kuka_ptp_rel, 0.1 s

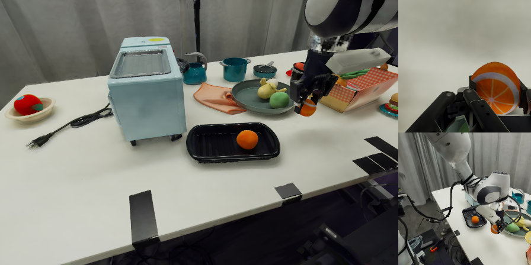R joints 0 10 -10 -141 4 152 -8, 476 -93 79, 0 0 -100, 9 100 0, 47. Camera 147 387 388, 73 -30 -62, -41 -91 -3

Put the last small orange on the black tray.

PTP_REL {A1 0.10, A2 -0.12, A3 0.00, A4 -0.01, A5 -0.05, A6 -0.10, A7 0.15}
GRIP(6.0)
